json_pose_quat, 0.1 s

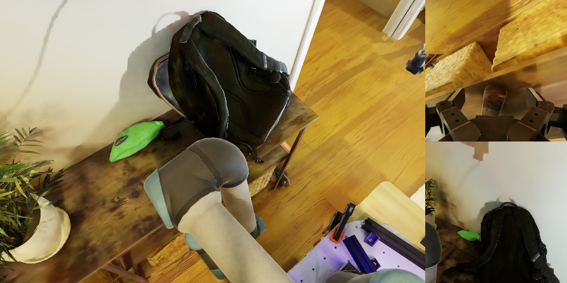R 467 73 56, 34 -29 -90, 52 85 -8, 85. Camera 191 240 1226, 38 -31 -87, -63 -78 0
{"arm": {"position": [0.467, 0.073, 0.056], "rotation": [0.206, 0.258, 0.939, -0.098], "gripper": 0.085}}

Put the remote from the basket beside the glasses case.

{"arm": {"position": [0.502, 0.048, 0.050], "rotation": [0.356, 0.327, 0.864, -0.139]}}
